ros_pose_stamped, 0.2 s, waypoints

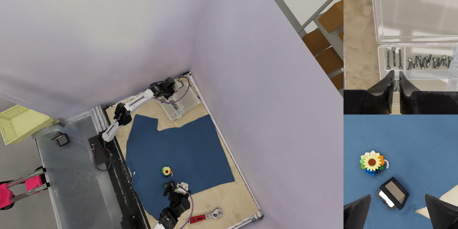R 330 -159 140, 39 51 -77, 73 -68 -9, 89. L 556 435 80, 50 7 -86, 13 -99 0, 7. Camera 385 24 1313, 10 21 -97, 91 -41 0
right_pose: {position: {x: 0.3297, y: -0.1590, z: 0.1396}, orientation: {x: -0.869, y: -0.360, z: -0.293, w: 0.171}}
right_gripper: {position: 0.0890}
left_pose: {position: {x: 0.5558, y: 0.4345, z: 0.0802}, orientation: {x: -0.963, y: -0.064, z: -0.262, w: 0.019}}
left_gripper: {position: 0.0071}

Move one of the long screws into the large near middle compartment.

right_pose: {position: {x: 0.3298, y: -0.1589, z: 0.1399}, orientation: {x: -0.869, y: -0.360, z: -0.293, w: 0.171}}
left_pose: {position: {x: 0.5612, y: 0.4419, z: 0.0661}, orientation: {x: -0.959, y: -0.072, z: -0.272, w: 0.021}}
left_gripper: {position: 0.0070}
